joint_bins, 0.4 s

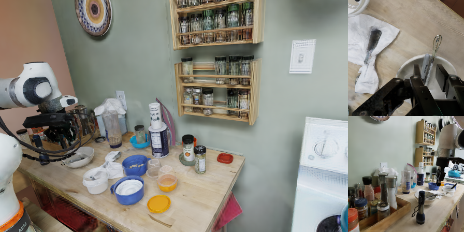R joints 20 -24 15 -163 8 146 -5, 312 201 135, 9 4 -99, -54 84 -2, 25. Camera -72 -607 516, 77 53 -35, 54 -84 -8

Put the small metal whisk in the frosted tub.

130 130 130 128 130 135 132 75
